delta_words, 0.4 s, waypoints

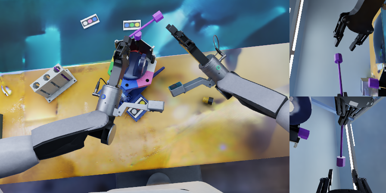R 46 578 343, -70 -48 53, 15 -82 -55, 42. L -81 574 311, 29 -16 95, 8 99 14, 5. Camera 854, -6 97 25, 100 6 0

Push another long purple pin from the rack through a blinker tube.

R left 39 up 24 away 28 tipnear 1 ccw 2 open 1 L up 2 away 1 tipaway 0 close 5
